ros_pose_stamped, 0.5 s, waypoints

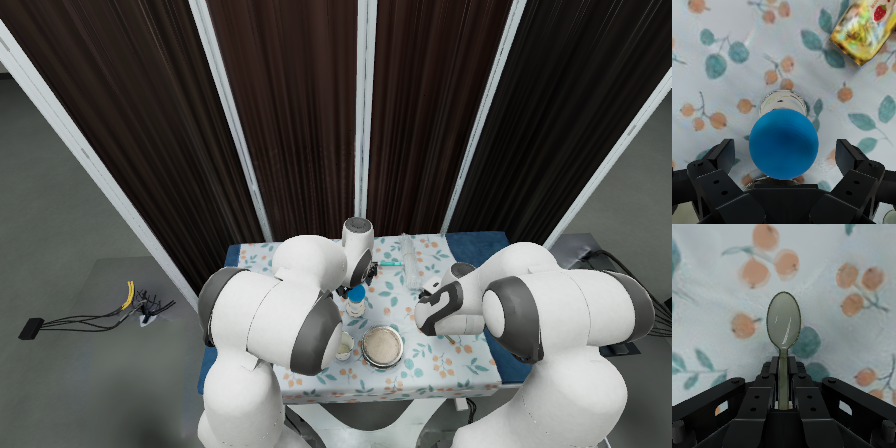R 390 -226 36, 0 0 -100, 66 -75 0, 7. L 470 47 129, 0 0 -100, 55 -83 0, 85. Camera -96 75 1107, 66 4 -75, 2 -100 -3
right_pose: {position: {x: 0.3899, y: -0.2262, z: 0.0358}, orientation: {x: -0.936, y: -0.352, z: 0.000, w: 0.001}}
right_gripper: {position: 0.0073}
left_pose: {position: {x: 0.4704, y: 0.0475, z: 0.1288}, orientation: {x: 0.958, y: 0.288, z: -0.001, w: 0.002}}
left_gripper: {position: 0.0849}

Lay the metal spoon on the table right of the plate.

right_pose: {position: {x: 0.3879, y: -0.2263, z: 0.0558}, orientation: {x: -0.937, y: -0.349, z: 0.002, w: 0.001}}
right_gripper: {position: 0.0002}
left_pose: {position: {x: 0.4600, y: 0.0672, z: 0.2038}, orientation: {x: 0.958, y: 0.288, z: -0.004, w: -0.001}}
left_gripper: {position: 0.0850}
